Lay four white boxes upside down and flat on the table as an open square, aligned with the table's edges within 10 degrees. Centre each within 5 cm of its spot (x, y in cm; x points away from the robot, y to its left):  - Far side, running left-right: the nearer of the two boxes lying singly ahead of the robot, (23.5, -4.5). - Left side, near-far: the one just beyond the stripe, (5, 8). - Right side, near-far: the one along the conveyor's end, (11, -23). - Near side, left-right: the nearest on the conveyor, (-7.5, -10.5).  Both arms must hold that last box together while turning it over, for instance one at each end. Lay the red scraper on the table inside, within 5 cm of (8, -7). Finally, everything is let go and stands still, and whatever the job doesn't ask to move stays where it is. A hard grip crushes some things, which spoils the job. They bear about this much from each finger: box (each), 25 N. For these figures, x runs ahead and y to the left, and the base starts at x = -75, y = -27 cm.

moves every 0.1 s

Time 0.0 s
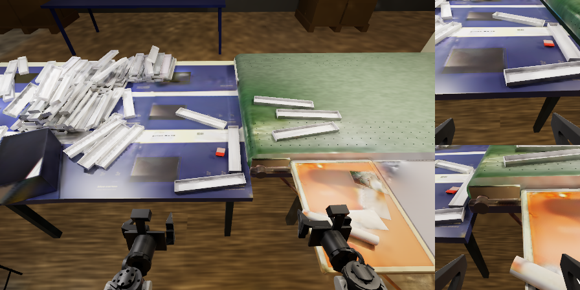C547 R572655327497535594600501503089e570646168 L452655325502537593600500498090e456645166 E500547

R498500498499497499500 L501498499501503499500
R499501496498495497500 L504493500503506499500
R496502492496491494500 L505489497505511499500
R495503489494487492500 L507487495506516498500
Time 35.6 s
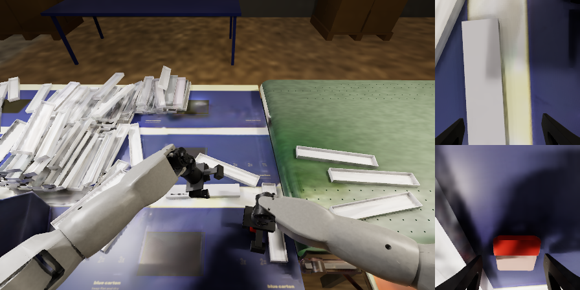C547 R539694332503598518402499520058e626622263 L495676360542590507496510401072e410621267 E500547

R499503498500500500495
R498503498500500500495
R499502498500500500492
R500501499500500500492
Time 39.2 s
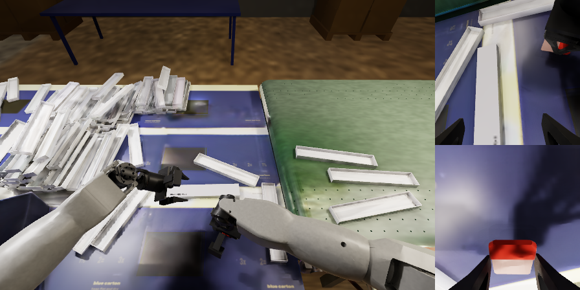C547 R510689326509599515411501546041e603630271 L474659348576563519498531405072e386617240 E500547

R461500496500510500500 L472487478505502486500
R460500497501510501500 L472487477505503487500
R468507495500507501500e473501509 L475488480505503488500
R476515494499505500500e480498509 L477489482504502489500
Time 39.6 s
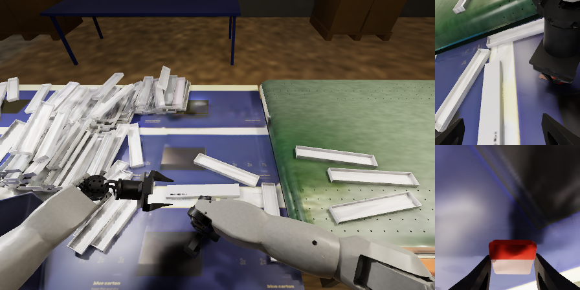C547 R495690324509599514418500557041e590632273 L464651341587544520501539408072e379611229 E500547

R488516499 L484494487502501493500
R497516503 L490499491501500496500e497499489
R500512502 L496499497e501503494
R500508499 L501501498
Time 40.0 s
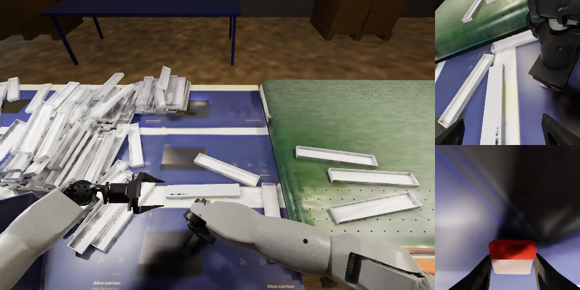C547 R497694325510599513420500560041e589631274 L461649339590539521503542409072e377609226 E500547

R500504499501500500526e503494507 L504503498
R499503499501500500526e503492510 L503501499
R500501500500500500516
R501497506
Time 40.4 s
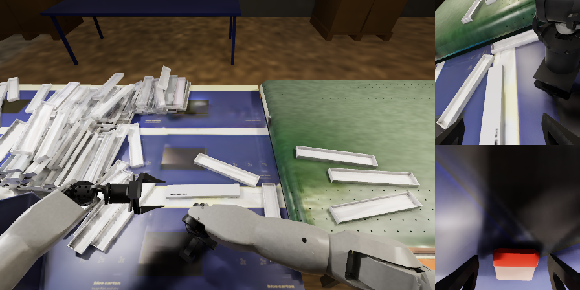C547 R496695324510599514419500559065e590630275 L462649339590539521503541409072e378609226 E500547

R501499503
hold
R500497499
R500493500
R501483501500501500517
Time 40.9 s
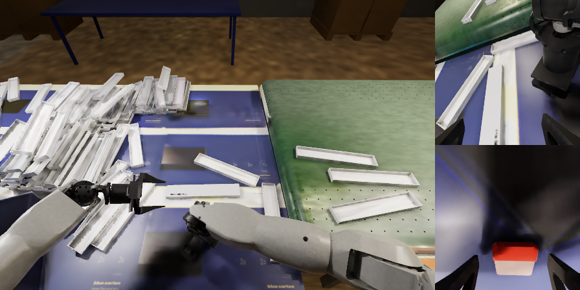C547 R496694324510599514419500559065e590629276 L462649339590539521503541409072e378609226 E500547

R501472502500501500517e507485516
R505471510500505503509e512483516
R512474520501509504500
R521486524500514506500
